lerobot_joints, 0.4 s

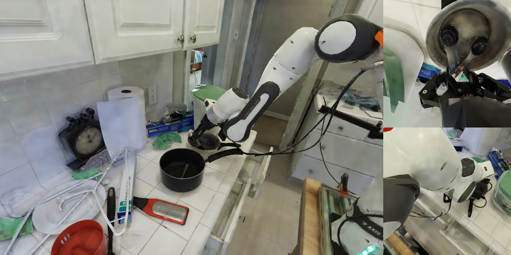R joints -28 35 9 -122 -24 192 -3, 674 -164 69, 57 -6 -82, -11 98 -14, 46. Camera 315 551 585, 40 -76 -51, -86 -50 7
{"j1.pos": -27.6, "j2.pos": 34.5, "j3.pos": 8.8, "j4.pos": -121.7, "j5.pos": -24.2, "j6.pos": 191.6, "j7.pos": -3.1, "grip.pos": 55}

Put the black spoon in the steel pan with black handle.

{"j1.pos": -27.6, "j2.pos": 34.3, "j3.pos": 8.7, "j4.pos": -122.0, "j5.pos": -24.2, "j6.pos": 191.6, "j7.pos": -3.1, "grip.pos": 14}
